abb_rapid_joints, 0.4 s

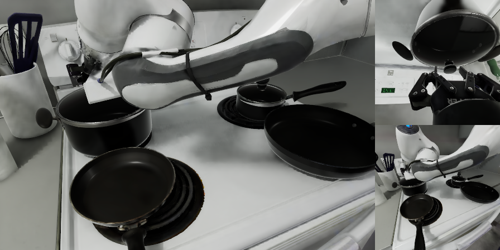R joints 37 57 -3 -47 -35 139 54, 797 489 160, 71 1 -70, -2 100 0, 72. Camera 201 574 390, 74 -41 -54, -49 -87 -2
MoveAbsJ [37.1,57.0,-2.7,-47.0,-35.0,139.0,54.0], vmax, fine, tool0;
g_MoveTo 72.4;

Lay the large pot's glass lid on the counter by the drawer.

g_MoveTo 28.9;
